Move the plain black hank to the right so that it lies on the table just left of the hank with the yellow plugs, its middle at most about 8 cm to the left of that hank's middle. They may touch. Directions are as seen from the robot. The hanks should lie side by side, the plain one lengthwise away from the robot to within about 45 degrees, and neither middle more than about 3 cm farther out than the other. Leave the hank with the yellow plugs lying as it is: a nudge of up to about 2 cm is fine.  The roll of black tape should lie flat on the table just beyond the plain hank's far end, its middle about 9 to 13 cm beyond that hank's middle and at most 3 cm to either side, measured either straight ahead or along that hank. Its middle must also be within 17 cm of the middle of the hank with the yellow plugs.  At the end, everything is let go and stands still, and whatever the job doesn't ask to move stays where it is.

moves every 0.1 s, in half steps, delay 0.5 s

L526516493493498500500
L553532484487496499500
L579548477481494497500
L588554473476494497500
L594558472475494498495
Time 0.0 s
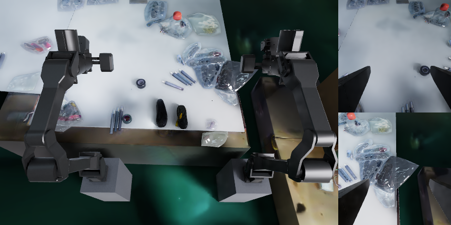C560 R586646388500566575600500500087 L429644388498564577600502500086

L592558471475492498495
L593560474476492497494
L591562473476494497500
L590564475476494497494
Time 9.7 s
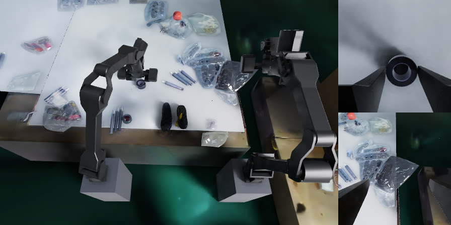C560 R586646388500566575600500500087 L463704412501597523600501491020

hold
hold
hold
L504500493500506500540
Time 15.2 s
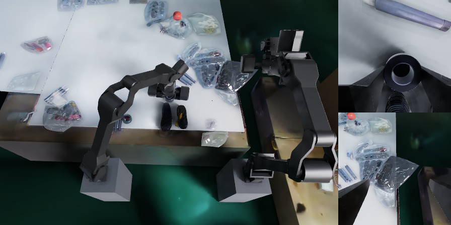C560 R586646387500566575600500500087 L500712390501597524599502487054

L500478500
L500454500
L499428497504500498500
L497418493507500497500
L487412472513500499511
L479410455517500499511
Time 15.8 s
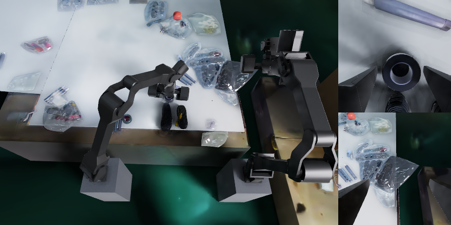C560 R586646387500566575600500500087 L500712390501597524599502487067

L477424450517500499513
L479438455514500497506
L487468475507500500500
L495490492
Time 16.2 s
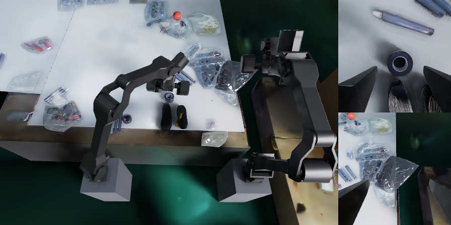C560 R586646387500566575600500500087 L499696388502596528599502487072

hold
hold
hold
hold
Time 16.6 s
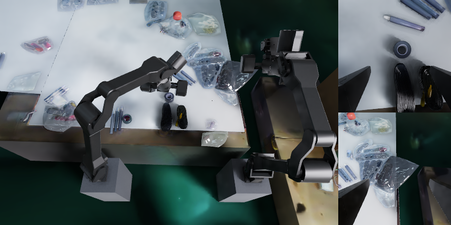C560 R586646387500566575600500500087 L495683380503593537599502486086

hold
hold
hold
hold
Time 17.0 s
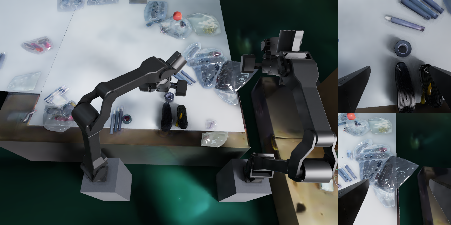C560 R586646387500566575600500500087 L495683380503593537599502486086

hold
hold
hold
hold
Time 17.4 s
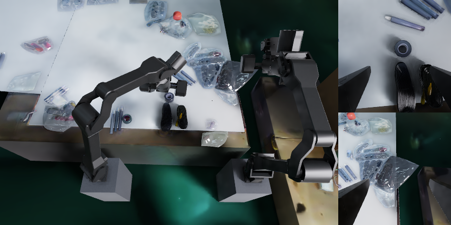C560 R586646387500566575600500500087 L495684380503593537599502486086

hold
hold
hold
hold
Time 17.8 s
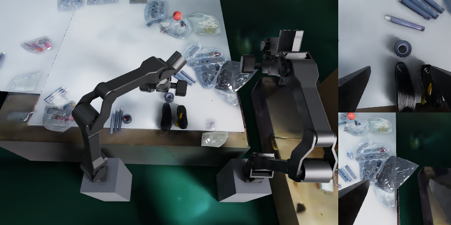C560 R586646387500566575600500500087 L495684380503593537599502486086

done
